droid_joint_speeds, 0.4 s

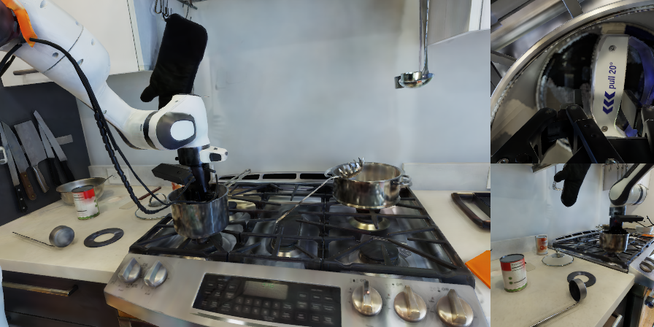R joints 3 -1 -1 -132 0 132 9, 508 17 69, -1 0 -100, 14 99 0, 44. Camera -10 -569 426, 76 60 -25, 60 -79 -9

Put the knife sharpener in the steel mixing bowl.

[0.00, 0.00, 0.00, 0.00, 0.00, 0.00, 0.00, 0.50]
